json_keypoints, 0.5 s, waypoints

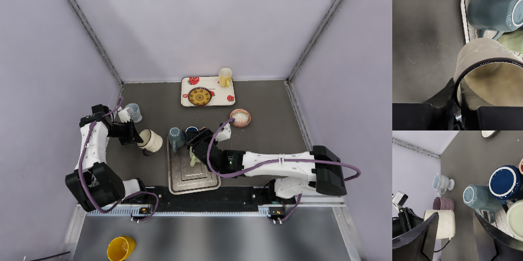R 215 53 230, 92 28 -26, -7 -55 -83, 49. L 229 308 155, 34 -46 -82, -6 -88 48, 8. Camera -108 18 852, 48 3 -88, 0 -100 -4
{"right": {"points": [104.2, 19.4, 261.6, 217.2, 72.4, 258.9, 212.6, 34.6, 201.6]}, "left": {"points": [187.5, 363.9, 252.8, 228.1, 296.0, 161.4, 229.6, 320.2, 148.3]}}

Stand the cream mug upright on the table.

{"right": {"points": [109.4, 54.5, 215.4, 222.6, 98.2, 186.7, 215.2, 41.0, 150.6]}, "left": {"points": [159.4, 412.0, 262.6, 198.5, 371.1, 156.3, 199.2, 390.4, 151.0]}}
